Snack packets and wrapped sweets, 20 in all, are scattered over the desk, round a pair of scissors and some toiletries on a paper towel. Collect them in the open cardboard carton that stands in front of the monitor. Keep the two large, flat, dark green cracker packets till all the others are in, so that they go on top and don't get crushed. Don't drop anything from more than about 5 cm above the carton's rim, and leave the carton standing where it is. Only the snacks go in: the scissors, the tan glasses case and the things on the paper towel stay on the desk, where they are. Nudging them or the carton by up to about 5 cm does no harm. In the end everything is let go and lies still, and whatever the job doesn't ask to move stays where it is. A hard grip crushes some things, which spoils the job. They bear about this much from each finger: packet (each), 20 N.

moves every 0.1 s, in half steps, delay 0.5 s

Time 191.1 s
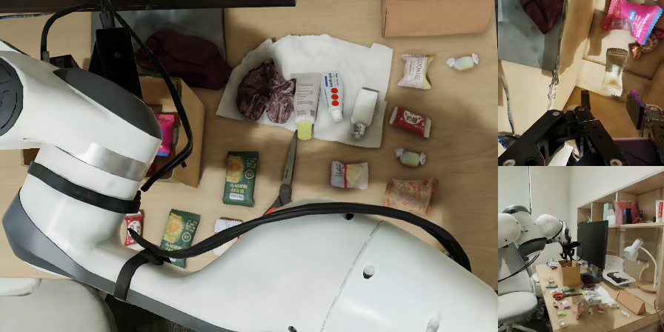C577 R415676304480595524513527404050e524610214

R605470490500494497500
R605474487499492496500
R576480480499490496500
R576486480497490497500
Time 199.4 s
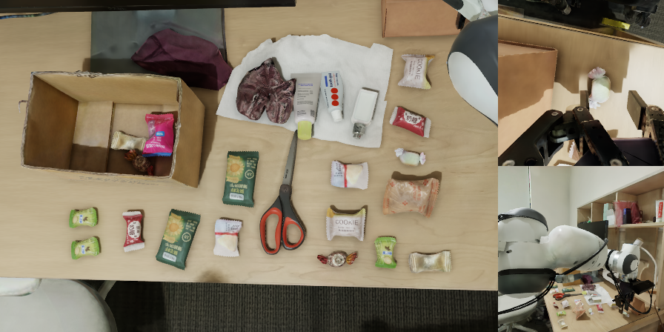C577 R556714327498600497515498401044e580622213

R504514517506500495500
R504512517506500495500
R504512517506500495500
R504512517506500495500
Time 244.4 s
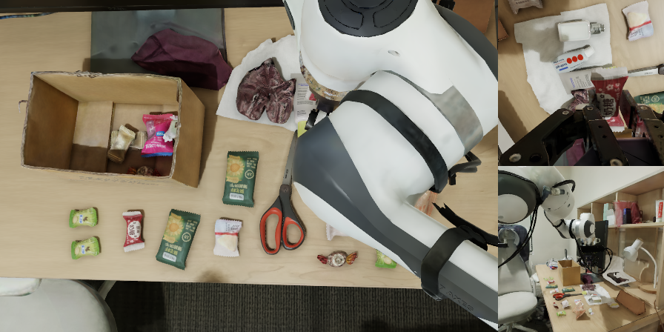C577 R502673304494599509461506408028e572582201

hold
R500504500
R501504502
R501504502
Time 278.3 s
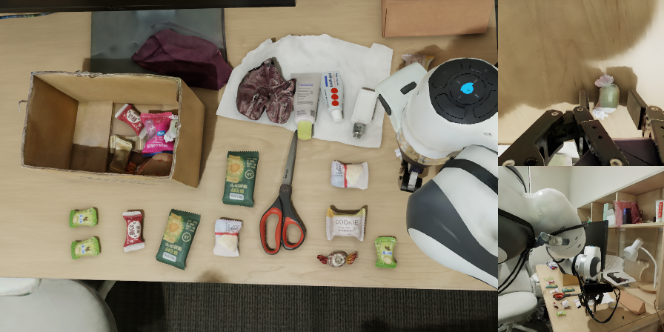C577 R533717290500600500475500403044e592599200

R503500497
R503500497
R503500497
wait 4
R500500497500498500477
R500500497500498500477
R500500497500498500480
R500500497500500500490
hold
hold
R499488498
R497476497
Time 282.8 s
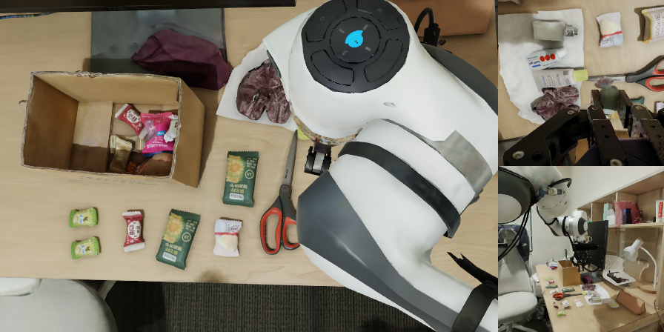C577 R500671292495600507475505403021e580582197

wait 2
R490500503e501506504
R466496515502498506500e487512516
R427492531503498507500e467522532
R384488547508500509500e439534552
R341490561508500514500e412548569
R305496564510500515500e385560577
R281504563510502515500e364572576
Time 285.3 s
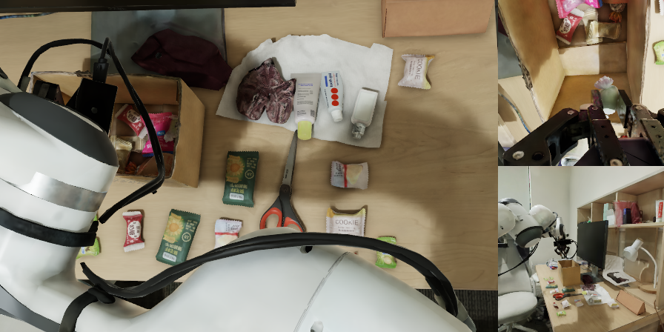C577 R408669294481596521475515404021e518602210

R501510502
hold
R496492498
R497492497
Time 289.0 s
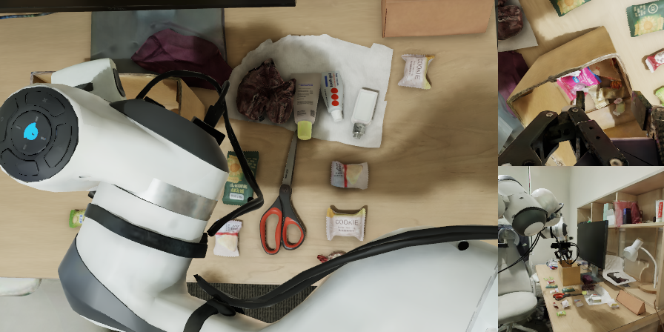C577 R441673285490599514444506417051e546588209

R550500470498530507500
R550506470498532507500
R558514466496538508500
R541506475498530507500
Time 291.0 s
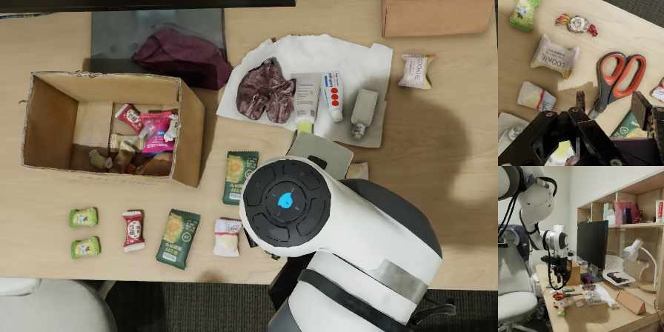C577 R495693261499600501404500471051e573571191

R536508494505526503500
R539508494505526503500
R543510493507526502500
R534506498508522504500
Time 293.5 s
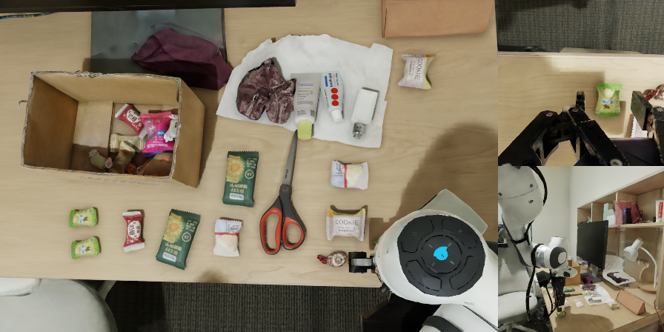C577 R523706249500600497400500501051e580566179

hold
hold
hold
hold
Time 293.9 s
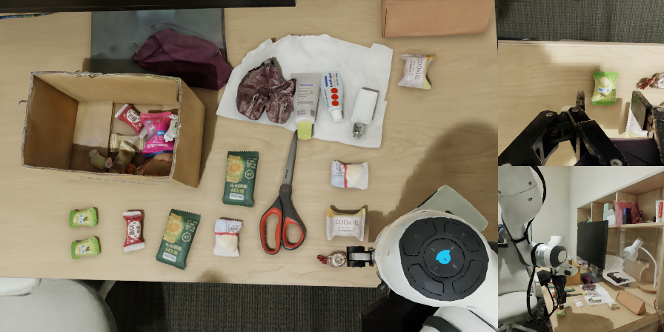C577 R523704251500600500400500501051e578565179

hold
hold
R497518503
R495534504501502502500
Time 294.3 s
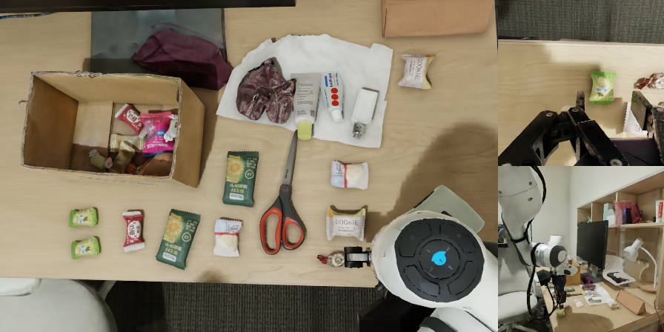C577 R523704251500600500400500501051e578565179

R494538505
R493542503
R491540502
R491536502
R490534500
R490530500
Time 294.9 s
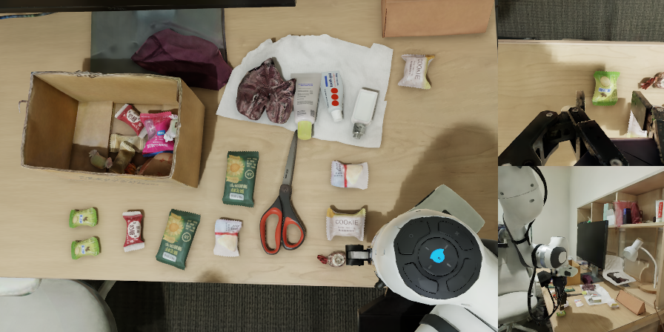C577 R523707251501600501400501502051e577566181

R489524499
R489524499
R490524498
R492522496
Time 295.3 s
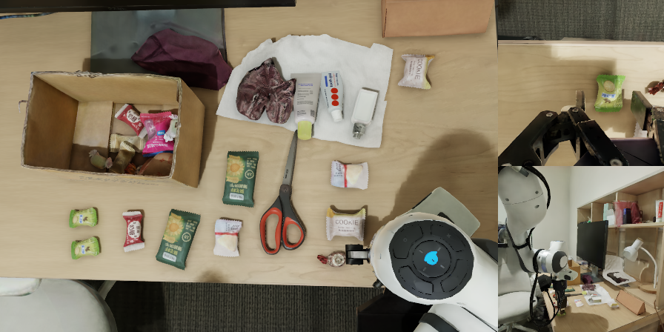C577 R523711252502600501400502502051e577567184

R492520493498500504500
R492516493
R491514495
R492512496
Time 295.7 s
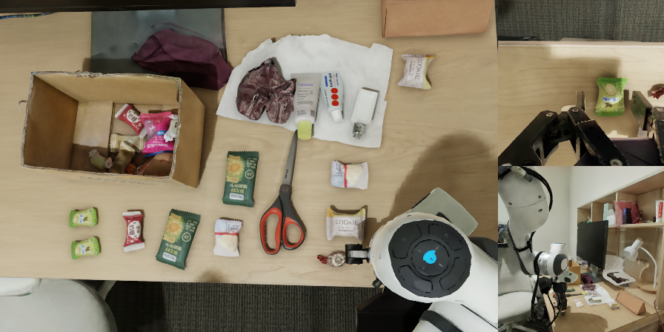C577 R523714252502600501400502502051e577569186

R490512498
R490510498
R490510498
R492510496
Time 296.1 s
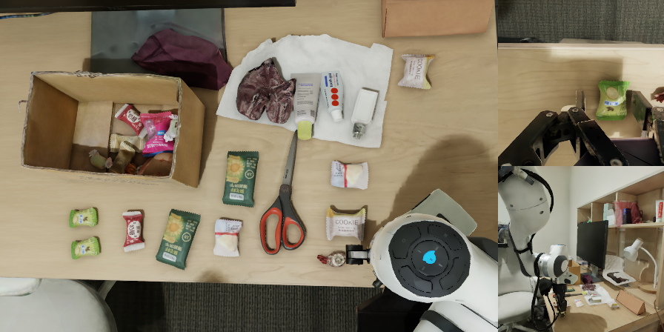C577 R523715251502600501400502503051e577570186

R495508497
R496504498
hold
hold
R503496500
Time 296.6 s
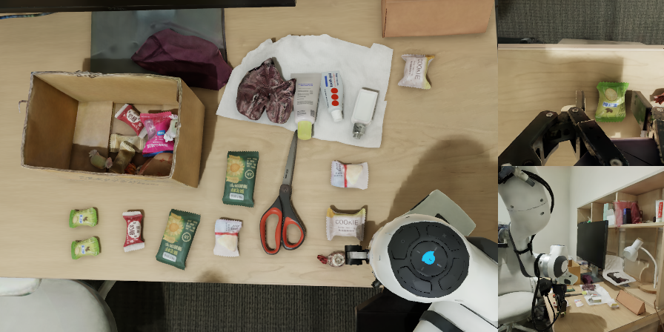C577 R523716251501600500400501502051e578571187

R503496500
R503498500
R503498500
R504498499
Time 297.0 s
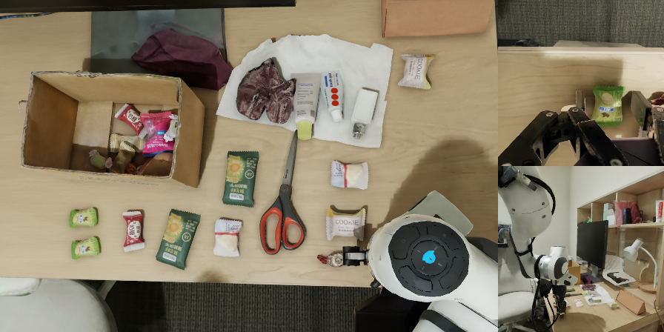C577 R522717251500600500400500502051e579572188

R503498497
R503498497
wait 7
R500498497500500500477
R500498497500500500477
R502498499499500498480
R502500499499500498490
hold
hold
R500488500
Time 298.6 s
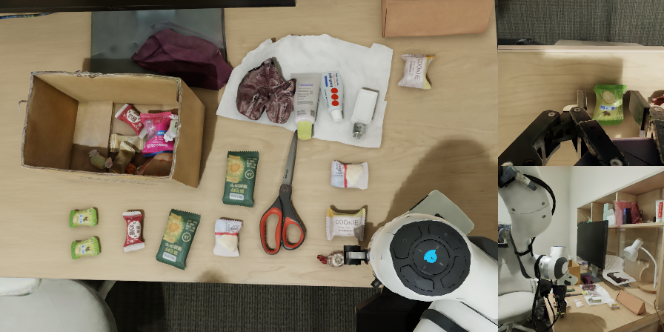C577 R522717251500600500400500502038e579572188

R500476500
R496452501
R496434498
R487422503
R478418508497496497500
R459418515502496499500
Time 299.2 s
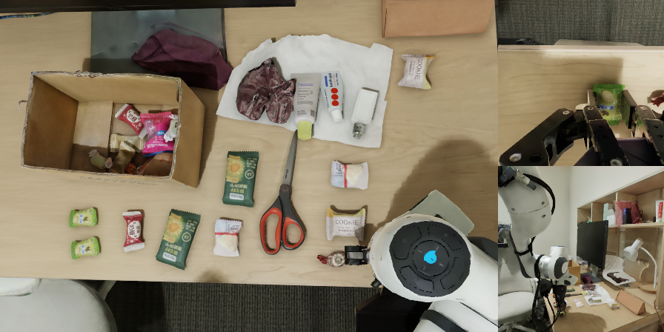C577 R522715252499600501400499502028e579571186

R441418522503496500500
R442428524
R450436527501496502500
R464450529
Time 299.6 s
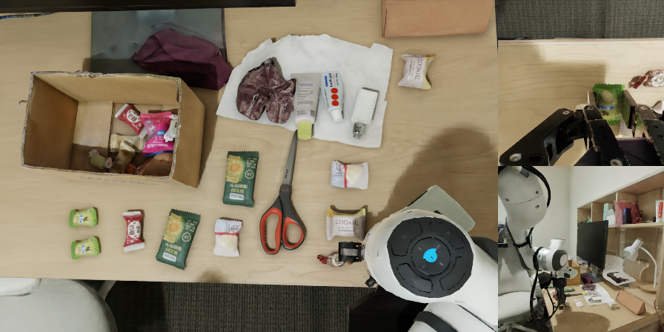C577 R517704253498600501400498504028e577566181

R476460527
R488472523
R494480518
R498486517
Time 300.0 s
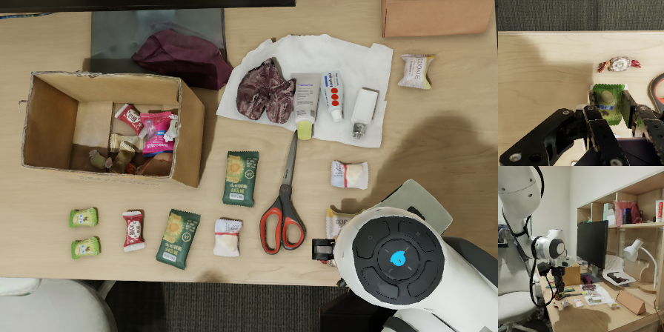C577 R508694254498600504400497503028e574563178

R498488514
R498488514
R500488516
R498488514
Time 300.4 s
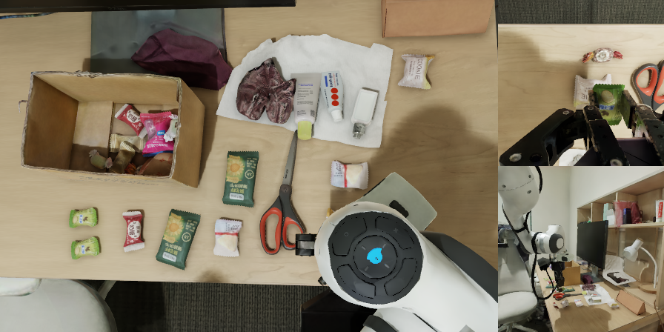C577 R505692256497600505400497503028e572562178

R495492509
R494498505
R494502499
R496504498
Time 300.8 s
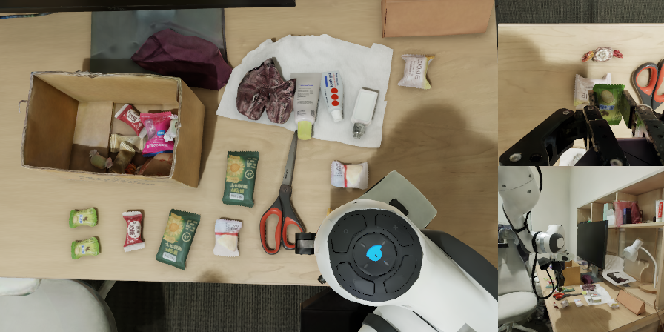C577 R506691256498600504400497503028e572562178

R497504497
hold
hold
hold
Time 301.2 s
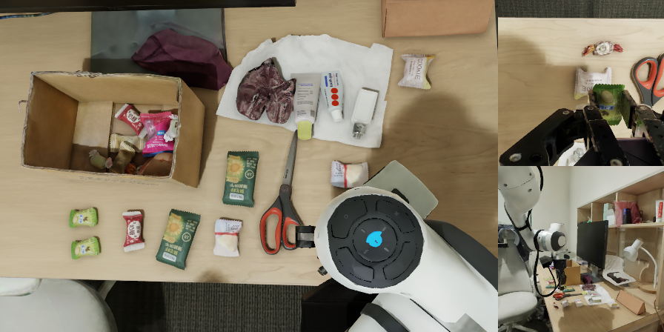C577 R506689258498600504400498502028e572562178

hold
R504500502
R504500502
R504500502
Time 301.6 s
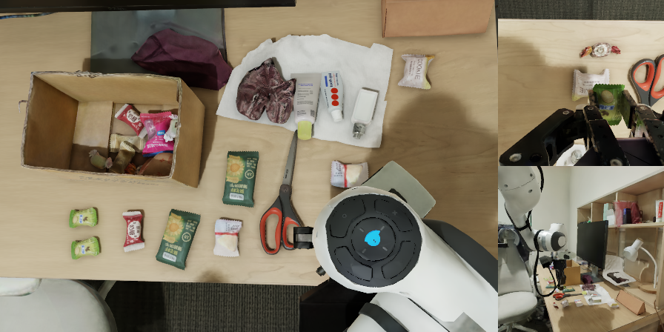C577 R505690257497600503400497502028e573562178

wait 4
R495496507503500500500e498500501
R476484524505498503500e498504510
R446468551509498505500e493514526
R408450580513496510500e485524545
R372436603516494513500e477538567
R342428617517496515500e467552586
R323426622515498516500e454566599
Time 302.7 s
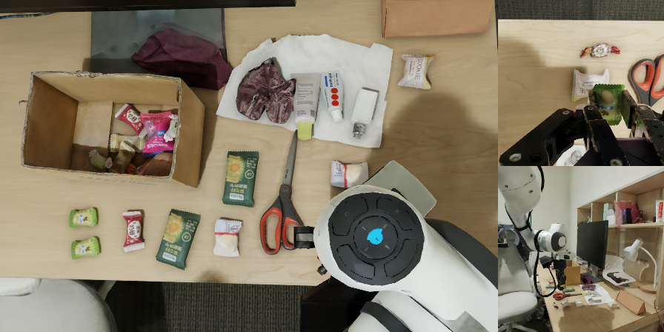C577 R504689259496600504400496502028e572563180

R306432620511502517500e439578609
R296444613508504517500e418590612
R291460604505506516500e400600612
R290480590504508515500e382606603
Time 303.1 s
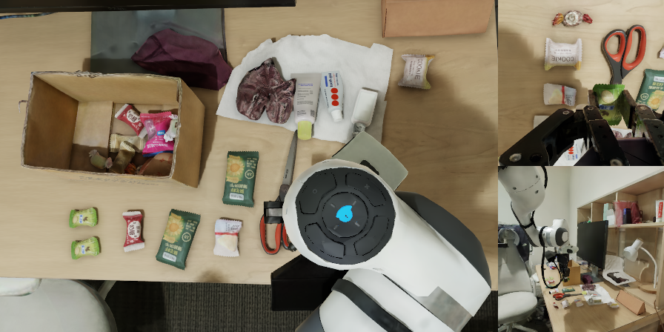C577 R490680271491599512400491497028e569566185

R293500574502510512500e367612589
R302520557499512508500e354614571
R315534541498512504500e349612552
R332544527498514501500e351606535
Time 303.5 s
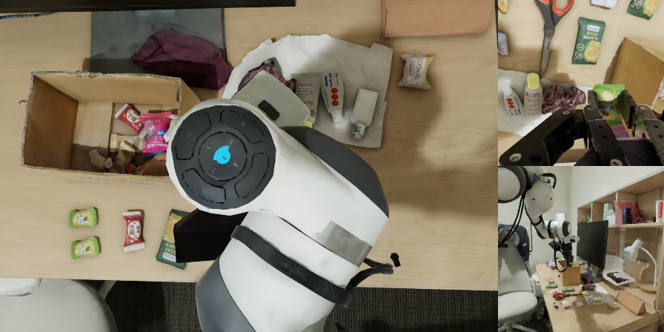C577 R461667287482597519402483493028e558574197

R353548516500514500500e363598518
R379548510500514500500e380586507
R408542507500514497500e402572499
R442534511500512497500e431554497
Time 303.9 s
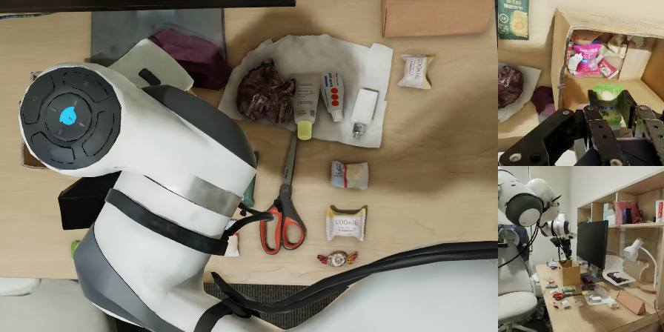C577 R431665294477595521403478493028e540586207

R472526513500512497500e458538498
R491520515499510498500
R500518513499510498500
R503518510499508498500
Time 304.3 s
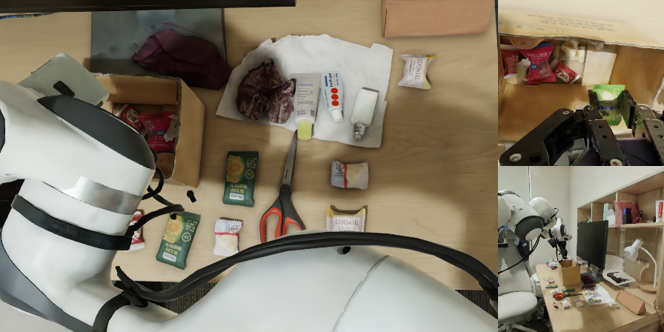C577 R410670293478595522403478495028e524596209

R500518503500508497500
R497518500500506497500
R496516498499506498500
R497512500
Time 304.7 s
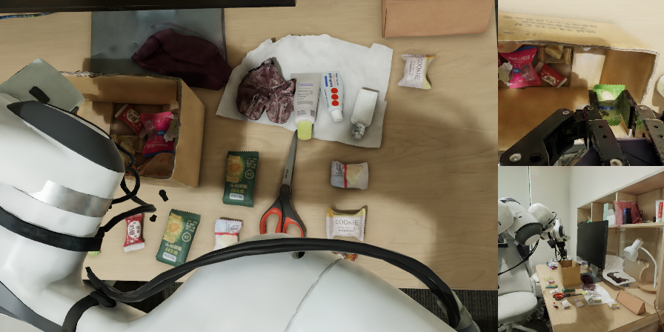C577 R407671294478595522402478497028e518601209

R500506503
R503500503
R503498503
hold
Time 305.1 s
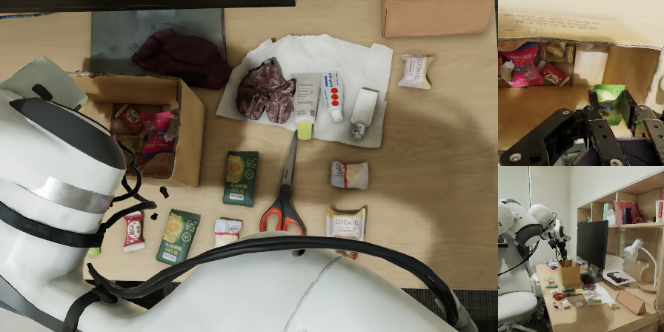C577 R407672294479595522402479498028e517602209

hold
hold
hold
R502498499502500499527
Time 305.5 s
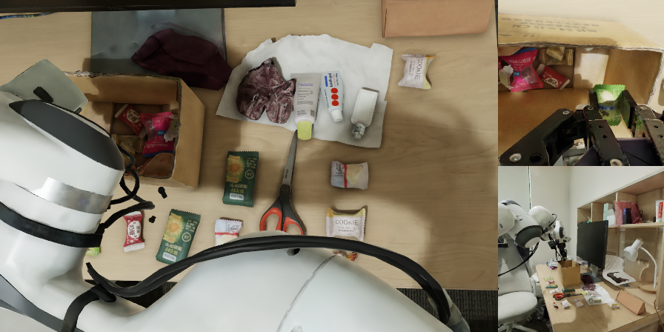C577 R406673295479595522402479500028e517603209

R502498499502500499527
R522498492502496499524
R541496487500494497514
R569494478502480493505
R592490467502468490500
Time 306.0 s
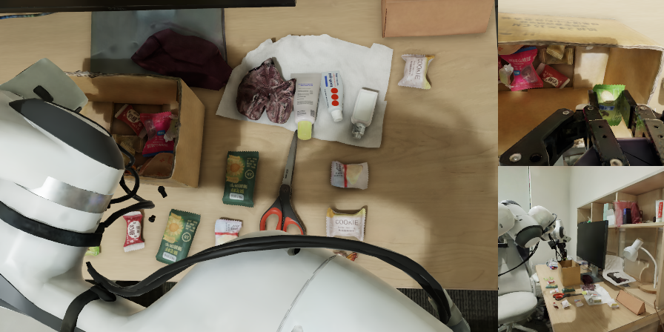C577 R406673295479595522402479500031e517603209

R585486465502464490500
R591486460504460489500
R592488454503454487500
R578490453502458490500
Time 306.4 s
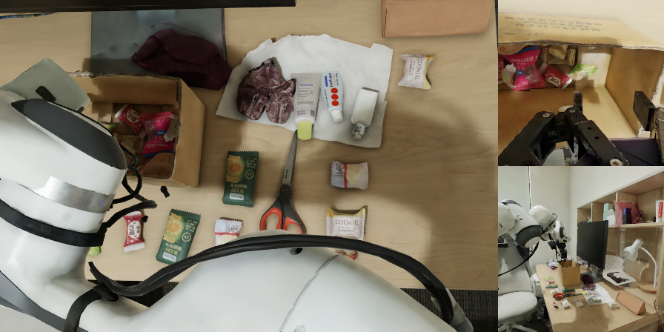C577 R411674295481596522402481498054e521600210

R582490452502456490500
R588492450502452490500
R578490453502456490500
R583492453502456490500
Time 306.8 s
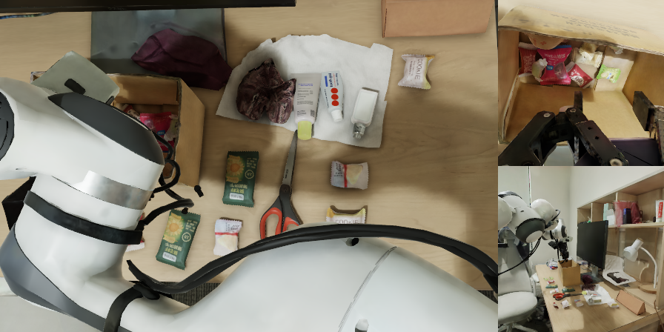C577 R422673293484597519402487484054e530595211

R586492451502454490500
R576492454501458492500
R582492452501456492500
R586494451501452492500
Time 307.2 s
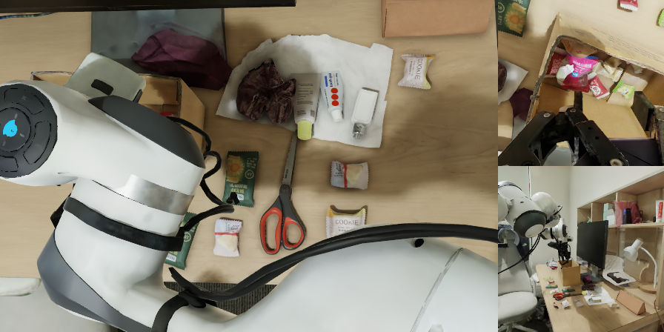C577 R433673289486598517406492466054e540590210

R576492454499456493500
R580500453499456493500
R582508452500452490500
R569506455499458493500
